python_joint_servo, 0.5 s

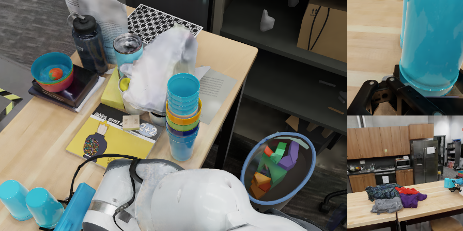R joints -82 44 44 -119 123 152 4, 328 569 15, -2 91 -42, 100 1 -2, 74. Camera 145 159 910, 54 20 -82, 35 -94 0
arm.servo_j([-1.426, 0.769, 0.766, -2.078, 2.141, 2.657, 0.074])
arm.gripper.move(0.074)

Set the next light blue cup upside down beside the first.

arm.servo_j([-1.410, 0.794, 0.756, -2.051, 2.104, 2.658, 0.073])
arm.gripper.move(0.053)
